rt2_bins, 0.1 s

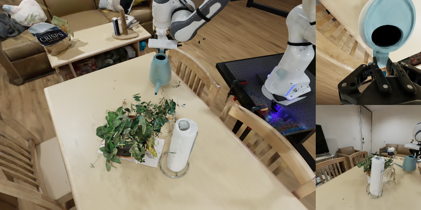R 555 -319 186, -8 -32 -94, 95 -31 2, 27. Camera 783 587 816, -14 -63 -76, -97 22 -1

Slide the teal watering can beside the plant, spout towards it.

0 126 129 120 129 128 122 255
